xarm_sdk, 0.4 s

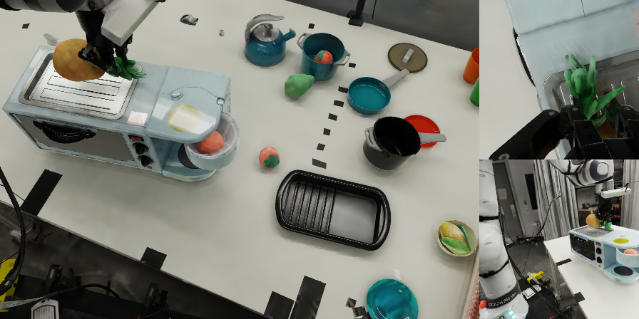R 590 33 252, -2 -1 -100, -96 27 1, 28. Camera 96 -322 874, 47 10 -88, 20 -98 0
arm.set_servo_cartesian([589.8, 32.8, 252.4, 179.3, -1.1, -105.7])
arm.set_gripper_position(268)

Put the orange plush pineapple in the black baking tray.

arm.set_servo_cartesian([552.9, -117.7, 280.3, 180.1, 0.2, -107.6])
arm.set_gripper_position(0)
